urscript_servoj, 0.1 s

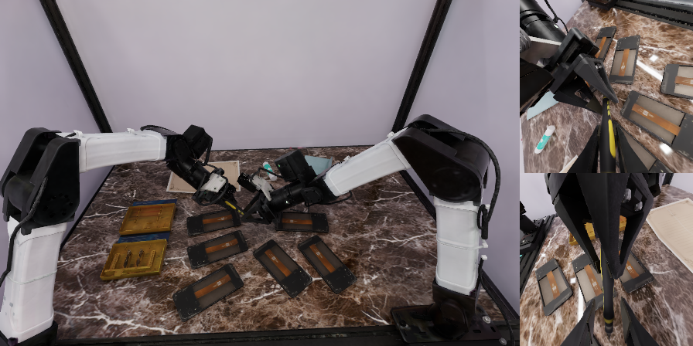R joints 46 112 61 10 -33 -14, 297 -6 88, 11 84 -54, 96 -23 -17, 31. L joints -35 123 98 -49 42 99, 314 35 117, -23 -67 -71, -68 63 -37, 15. Camera -183 1 622, 77 -7 -63, -10 -99 -1
servoj([0.8107, 1.9501, 1.0616, 0.1816, -0.5843, -0.2404]) # right
rq_move(170) # right
servoj([-0.6171, 2.1437, 1.7148, -0.8573, 0.7410, 1.7283]) # left
rq_move(214) # left

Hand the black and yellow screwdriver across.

servoj([0.8085, 1.9409, 1.0599, 0.1903, -0.5841, -0.2449]) # right
rq_move(169) # right
servoj([-0.6174, 2.1461, 1.7116, -0.8455, 0.7485, 1.7297]) # left
rq_move(255) # left
